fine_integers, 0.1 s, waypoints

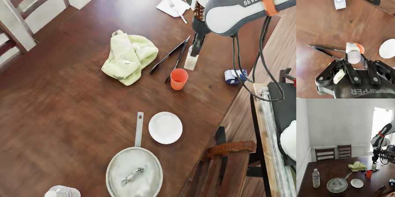R 402 -306 212, 2 1 -100, 17 98 1, 43. Camera 539 233 825, 4 -46 -89, -100 -8 0
40246,-30577,21242,2741,31109,159,4342

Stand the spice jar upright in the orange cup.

43050,-27951,22042,2506,31348,-39,340
